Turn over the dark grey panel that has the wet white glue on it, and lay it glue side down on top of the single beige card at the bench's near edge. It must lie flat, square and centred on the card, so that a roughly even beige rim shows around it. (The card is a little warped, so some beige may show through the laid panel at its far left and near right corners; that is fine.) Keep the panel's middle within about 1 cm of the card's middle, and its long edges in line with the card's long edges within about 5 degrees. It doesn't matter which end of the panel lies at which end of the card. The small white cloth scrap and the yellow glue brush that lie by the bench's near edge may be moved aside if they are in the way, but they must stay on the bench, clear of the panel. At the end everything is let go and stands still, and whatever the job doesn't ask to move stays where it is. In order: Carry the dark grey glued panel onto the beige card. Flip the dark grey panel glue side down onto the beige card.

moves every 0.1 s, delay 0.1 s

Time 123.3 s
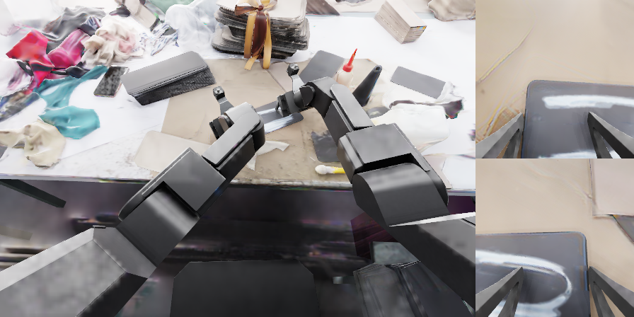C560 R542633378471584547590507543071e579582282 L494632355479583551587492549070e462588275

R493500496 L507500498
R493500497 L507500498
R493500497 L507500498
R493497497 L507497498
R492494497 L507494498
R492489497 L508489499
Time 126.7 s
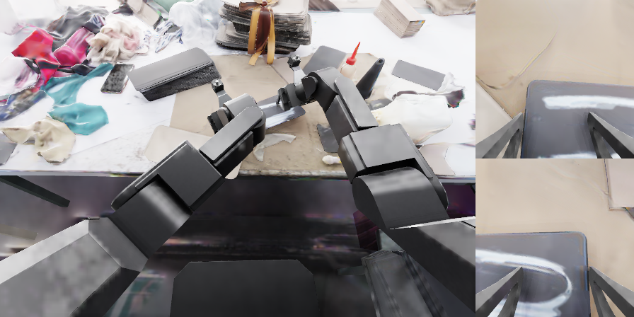C560 R542625378471584547590507543071e580584280 L493626355478584549587494550070e459585278

R494498498 L511493500 B488518496
R494498498 L511493500 B489518496
R494498499 L511493500 B489518496
R494498499 L511493500 B489518496
R494498498 L511493500 B489517496
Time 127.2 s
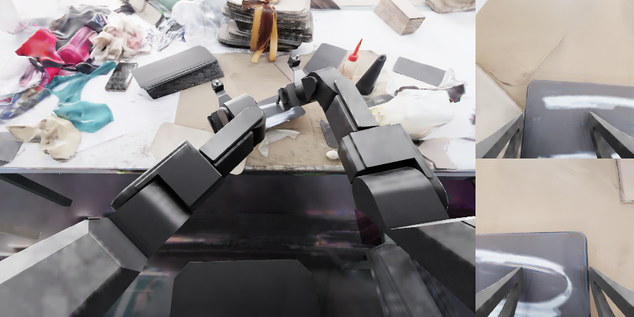C560 R542625378471584547590507543071e580584280 L493626355478584549587494550070e459585278

R494498498 L511493500 B489517496
R494498498 L511493500 B489517496
R494498498 L511493500 B489517496
R494498499 L511493500 B489518496
R494498498 L511493500 B489518496
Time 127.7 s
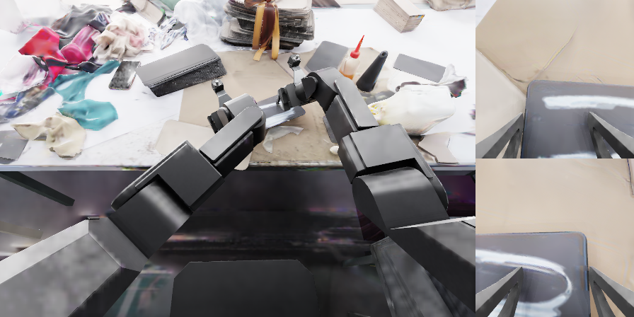C560 R542625378471584547590507543071e580584280 L493626355478584549587494550070e459585278

R494498498 L511493500 B488518496
R494498499 L511493500 B488518496
R494498499 L511493500 B488518496
R494498498 L511493500 B489518496
R494498498 L511493500 B489518496
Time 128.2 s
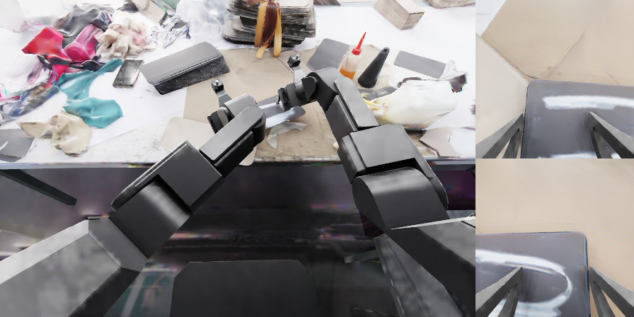C560 R542625378471584547590507543071e580584281 L493626355478584549587494550070e459585278

R494498499 L511493500 B489517496
R494498499 L511493500 B489517496
R494498498 L511493500 B489517496
R494498498 L511493500 B489517496
R494498499 L511493500 B489518496
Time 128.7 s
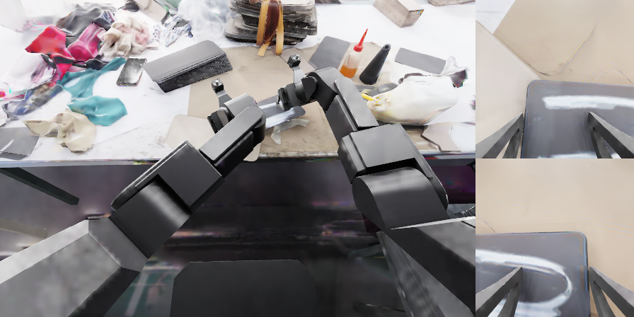C560 R542625378471584547590507543071e580584280 L493626355478584549587494550070e459585278

R494498498 L511493500 B489518496
R494498498 L511493500 B488518496
R494498499 L511493500 B488518496
R494498498 L511493500 B488518496
R494498499 L511493500 B489518496
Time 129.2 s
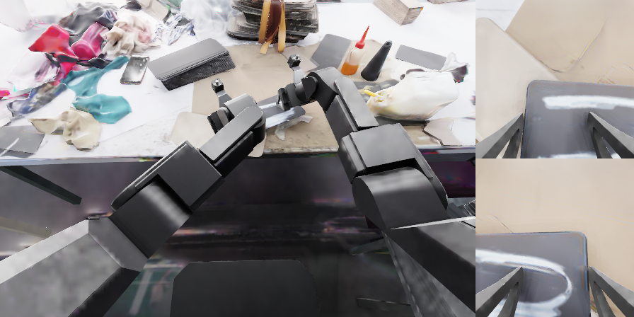C560 R542625378471584547590507543071e580584281 L493626355478584549587494550070e459585278

R494498499 L511493500 B489518496
R494498498 L511493500 B489517496
R494498499 L511493500 B489517496
R494498499 L511493500 B489517496
R494498498 L511493500 B489517497
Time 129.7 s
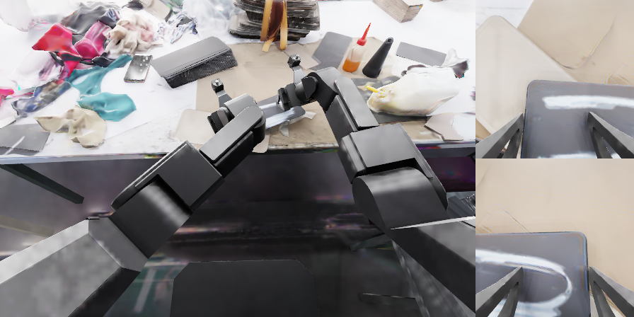C560 R542625378471584547590507543071e580584281 L493626355478584549587494550070e459585278

R494498498 L511493500 B489518497
R494498498 L511493500 B489518496
R494498499 L511493500 B488518496
R494498498 L511493500 B488518496
R494498498 L511493500 B488518496
